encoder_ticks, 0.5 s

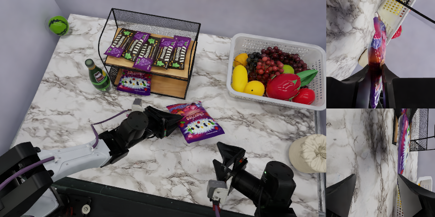R joints 8 48 20 -11 -47 -90, 240 -172 121, 43 79 -43, 64 7 77, 69. L joints -43 102 43 35 0 -113, 339 -36 109, 68 -60 -41, 54 3 84, 15. Camera 134 -29 779, 32 7 -94, 18 -98 -1
2145,2589,2278,1917,1515,1029,69,1562,3210,2534,2448,2042,767,15

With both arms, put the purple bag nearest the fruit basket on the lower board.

2135,2582,2294,2008,1539,1015,70,1562,3210,2534,2451,2042,767,0
